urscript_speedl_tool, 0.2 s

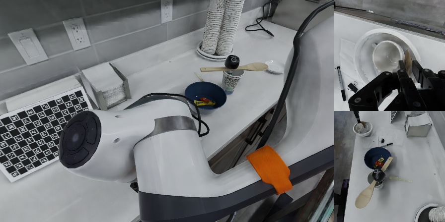R -18 493 227, 25 92 31, -57 40 -72, 20. Camera 570, 1 73 68, 100 -1 0

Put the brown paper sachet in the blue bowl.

speedl(in_tool([-0.002, 0.000, -0.001, 0.00, 0.00, 0.00]), a=5)
rq_move(197)
